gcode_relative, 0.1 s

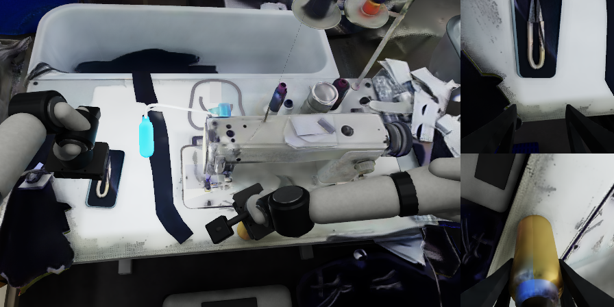R 298 -1 82, 0 0 -100, 92 39 -1, 39. L 403 338 142, -1 0 -100, -11 -99 0, 44. Camera 122 140 827, 42 -13 -90, -9 -99 10

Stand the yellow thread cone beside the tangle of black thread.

T1 G91 G1 X-0.5 Y-0.4 Z0.0 A0.0 B0.3 C0.0 S54.0
T2 G91 G1 X0.0 Y0.0 Z0.0 A0.0 B0.0 C0.0 S44.8
